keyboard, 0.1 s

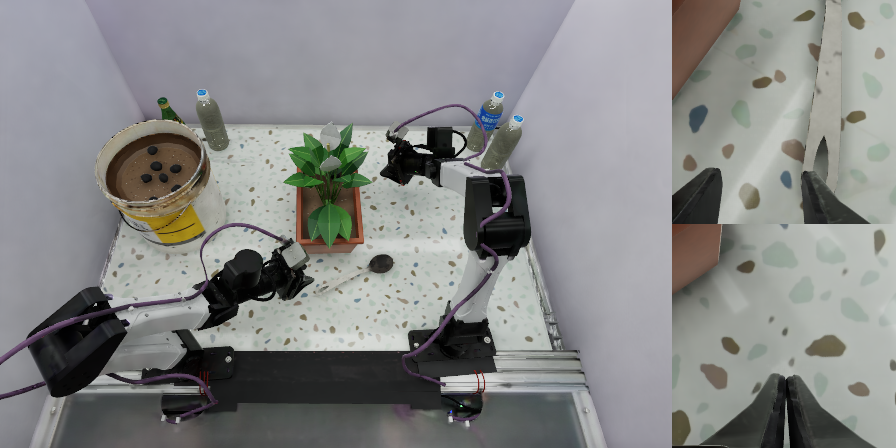R 151 865 680, -75 47 46, 53 2 85, 0. L -48 869 375, 80 36 49, 53 -1 -85, 32. Camera 951, 2 86 51, 100 -2 0

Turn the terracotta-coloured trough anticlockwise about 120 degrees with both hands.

R> a5 f4 s1 q1 L> a5 f1 w5 q2
